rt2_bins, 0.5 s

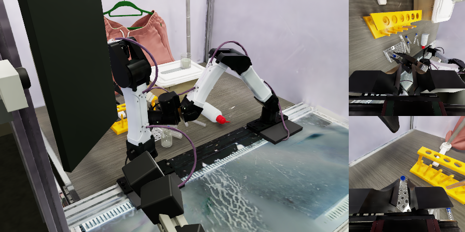R 227 237 76, 75 64 -18, 65 -76 1, 23. L 262 266 196, 19 -70 -69, -8 -71 70, 32. Camera -684 659 723, 71 -48 -52, -57 -82 0

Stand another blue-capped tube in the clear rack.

0 117 117 136 128 129 126 186 124 115 125 129 127 113 162
